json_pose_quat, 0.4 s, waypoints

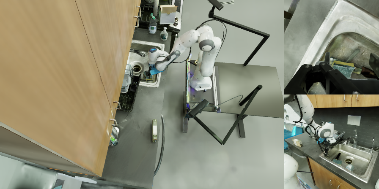R 441 13 170, -5 14 -99, 92 38 0, 70. Camera 508 1063 1856, 1 -45 -89, -100 -4 1
{"arm": {"position": [0.441, 0.013, 0.170], "rotation": [0.063, -0.553, -0.829, -0.045], "gripper": 0.070}}

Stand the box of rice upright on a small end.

{"arm": {"position": [0.420, 0.174, 0.218], "rotation": [0.173, -0.587, -0.775, -0.157]}}
